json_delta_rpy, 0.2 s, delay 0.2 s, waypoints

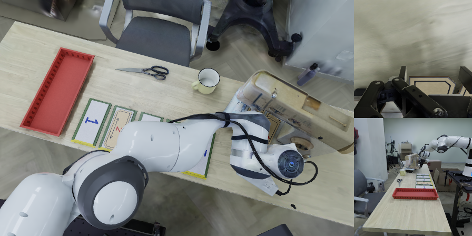R 528 -575 61, 26 -10 -96, 34 94 0, 80. Camera 302 -248 910, 34 1 -94, 21 -98 6

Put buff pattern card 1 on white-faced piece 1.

{"arm": {"position": {"x": 0.4, "y": 4.4, "z": 1.7}, "rotation": {"roll": 0.1, "pitch": -0.1, "yaw": -0.2}, "grip": 0.91}}
